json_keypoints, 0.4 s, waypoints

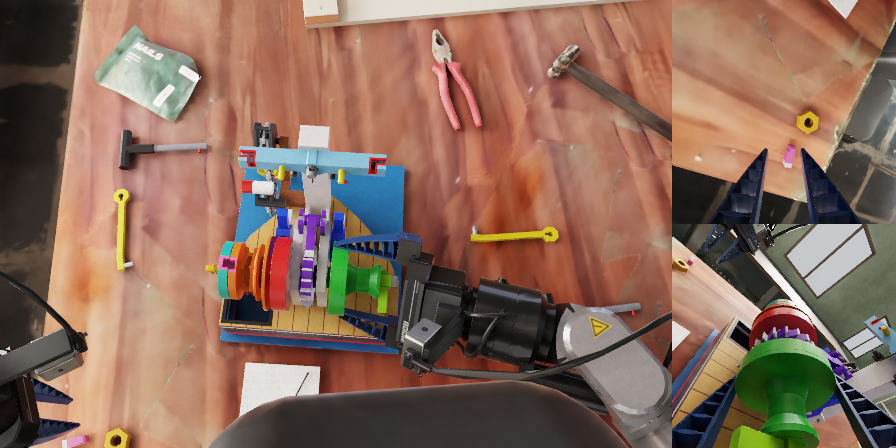R 314 -29 136, 35 92 -16, 64 -11 76, 90. L 187 324 69, -9 -36 -93, -86 -44 25, 32. Camera 134 -7 775, 37 -3 -93, -7 -100 0
{"right": {"points": [272.1, -139.7, 154.7, 279.0, -22.9, 93.7, 349.2, -35.0, 177.4]}, "left": {"points": [197.5, 366.4, 180.6, 164.4, 312.1, 75.5, 209.7, 334.9, 62.5]}}

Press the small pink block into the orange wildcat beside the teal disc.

{"right": {"points": [272.1, -139.7, 154.7, 284.0, -23.7, 99.6, 344.3, -34.2, 171.4]}, "left": {"points": [147.4, 387.4, 169.6, 127.3, 353.3, 53.3, 178.7, 361.9, 53.6]}}
